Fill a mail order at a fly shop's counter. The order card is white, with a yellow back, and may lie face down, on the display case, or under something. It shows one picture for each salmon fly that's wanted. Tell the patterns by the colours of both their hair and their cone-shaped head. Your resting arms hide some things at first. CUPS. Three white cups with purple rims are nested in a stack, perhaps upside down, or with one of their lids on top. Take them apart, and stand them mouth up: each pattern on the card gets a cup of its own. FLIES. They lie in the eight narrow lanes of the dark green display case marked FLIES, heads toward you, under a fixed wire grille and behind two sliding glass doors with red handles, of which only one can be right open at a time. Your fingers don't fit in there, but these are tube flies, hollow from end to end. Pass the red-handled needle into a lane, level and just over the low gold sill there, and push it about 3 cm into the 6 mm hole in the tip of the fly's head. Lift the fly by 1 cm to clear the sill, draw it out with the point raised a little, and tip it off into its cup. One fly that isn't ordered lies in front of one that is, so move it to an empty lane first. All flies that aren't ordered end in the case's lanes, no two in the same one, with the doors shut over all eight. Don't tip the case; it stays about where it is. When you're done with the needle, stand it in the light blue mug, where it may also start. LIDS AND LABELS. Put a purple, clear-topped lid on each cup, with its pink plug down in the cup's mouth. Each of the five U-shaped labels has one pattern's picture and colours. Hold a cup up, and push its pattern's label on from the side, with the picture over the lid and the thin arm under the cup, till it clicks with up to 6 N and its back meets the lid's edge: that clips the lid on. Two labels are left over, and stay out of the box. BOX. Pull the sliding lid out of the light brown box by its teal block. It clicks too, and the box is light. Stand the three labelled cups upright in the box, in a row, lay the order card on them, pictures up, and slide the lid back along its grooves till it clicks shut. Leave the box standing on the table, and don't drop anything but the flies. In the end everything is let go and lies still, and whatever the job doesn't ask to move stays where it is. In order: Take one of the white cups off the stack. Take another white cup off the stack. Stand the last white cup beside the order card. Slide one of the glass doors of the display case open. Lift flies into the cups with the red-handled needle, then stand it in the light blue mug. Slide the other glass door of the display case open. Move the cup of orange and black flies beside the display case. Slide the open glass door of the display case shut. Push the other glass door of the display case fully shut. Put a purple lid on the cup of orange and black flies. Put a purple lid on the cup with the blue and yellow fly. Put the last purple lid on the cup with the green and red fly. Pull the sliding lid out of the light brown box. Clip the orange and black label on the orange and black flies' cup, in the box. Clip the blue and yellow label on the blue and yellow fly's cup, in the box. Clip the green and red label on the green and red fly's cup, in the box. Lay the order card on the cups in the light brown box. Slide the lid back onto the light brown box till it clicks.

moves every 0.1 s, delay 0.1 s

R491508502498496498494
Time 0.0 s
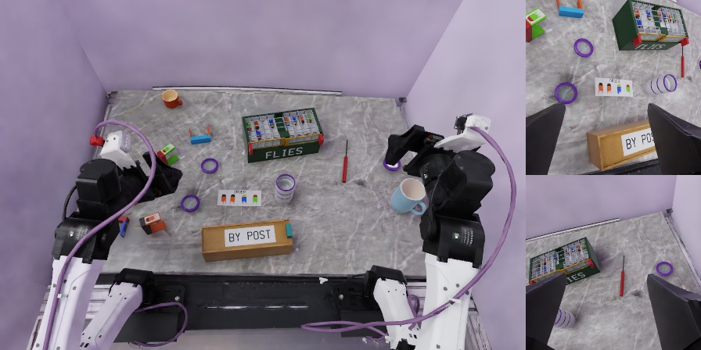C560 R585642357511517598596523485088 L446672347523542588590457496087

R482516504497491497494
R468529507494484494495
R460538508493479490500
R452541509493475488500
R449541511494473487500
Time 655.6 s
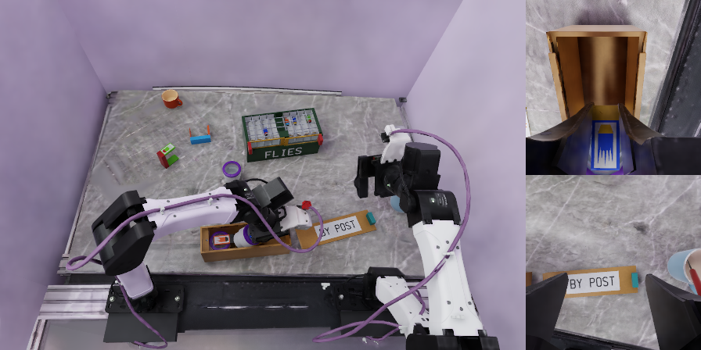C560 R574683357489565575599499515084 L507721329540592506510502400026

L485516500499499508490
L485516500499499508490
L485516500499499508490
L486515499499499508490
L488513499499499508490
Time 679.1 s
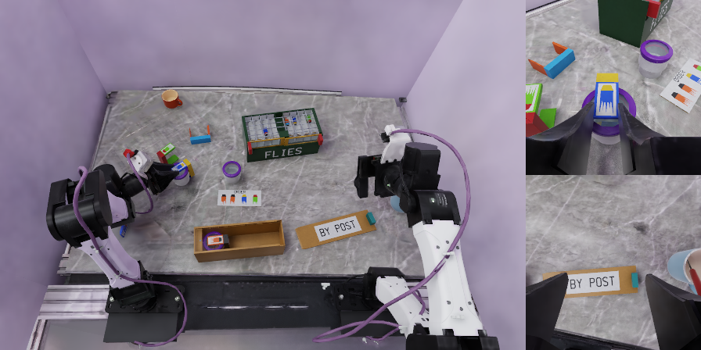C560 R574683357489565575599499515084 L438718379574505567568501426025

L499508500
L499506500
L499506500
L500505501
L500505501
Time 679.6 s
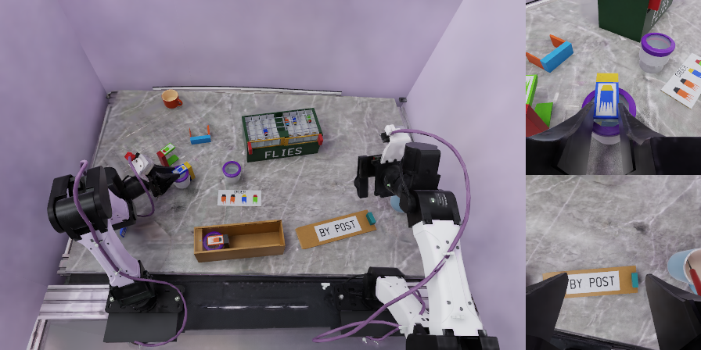C560 R574683357489565575599499515084 L438722379574505568568500426025

L500504500
L500503500
L500503500
hold
hold
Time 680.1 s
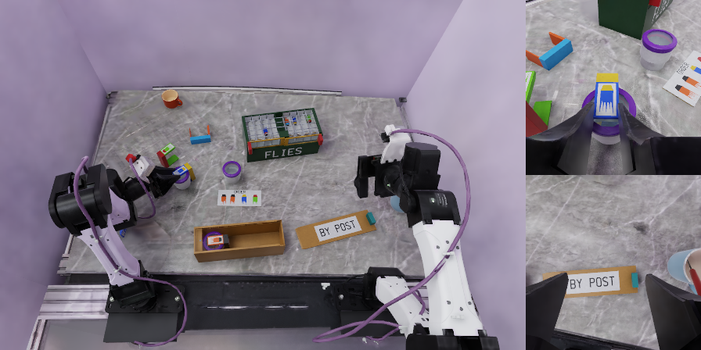C560 R574683357489565575599499515084 L438724379574505568568501426025

hold
hold
L500499500501500501524
L500500500501500501524
L500500500501500501523
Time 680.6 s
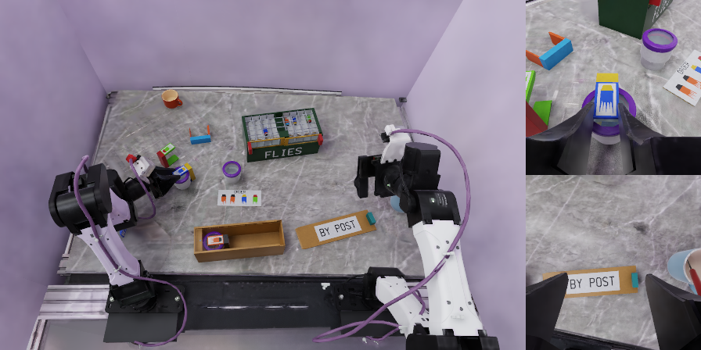C560 R574683357489565575599499515084 L438724379574504568568501426046

hold
hold
hold
hold
hold
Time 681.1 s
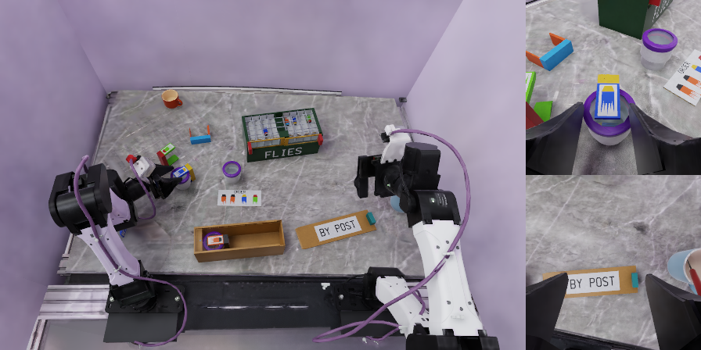C560 R574683357489565575599499515084 L438724379574504567567502426048

hold
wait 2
L500495500
L500490500
L501484500
L502478501499500501500
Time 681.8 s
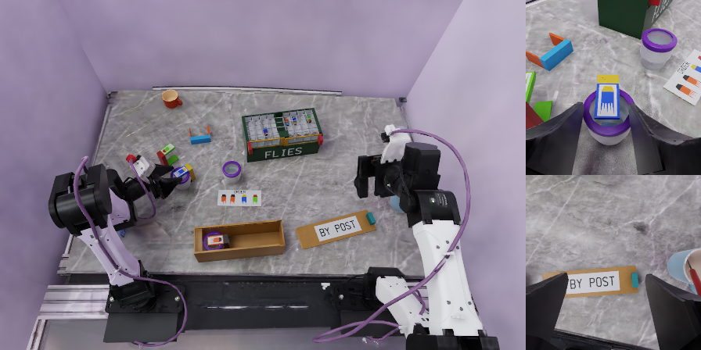C560 R574683357489565575599499515084 L438723379574504567567502426048

L503479502496500503500
L504483503493500505500
L504490507487499513500
L506497511480498519500
L509507511471497529500
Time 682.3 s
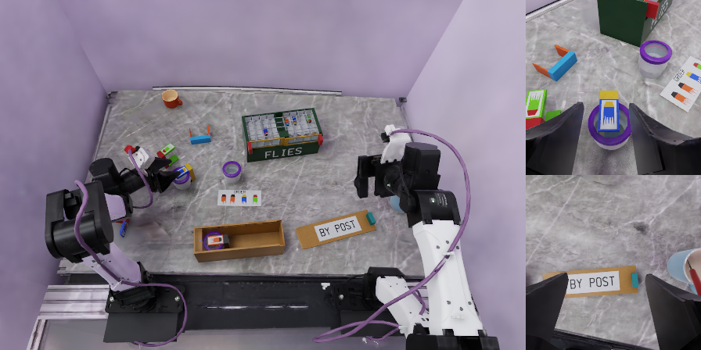C560 R574683357489565575599499515084 L438713380573511567567506426048

L510517507462496536500
L511524504455496543500
L510524500450495549500
L506524495451496551500
L500528489451495550500
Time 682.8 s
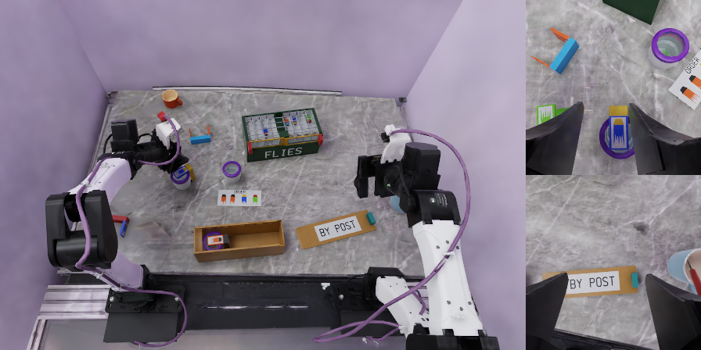C560 R574683357489565575599499515084 L446709391559558556564508424048

L492529480456494545500
L485526476462494538500
L483517477470494531500
L486507484477495525500
L490502487483496519500
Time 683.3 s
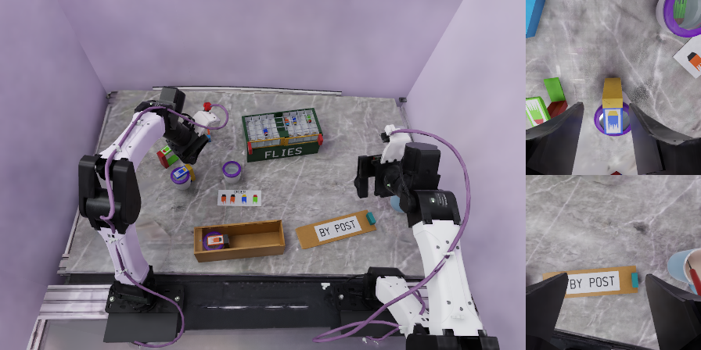C560 R574683357489565575599499515084 L448715390528592527562505422048

L495500489486497515500
L496499491491497511500
L496499493494496507500
L497499494496497505500
L499498497498497503500
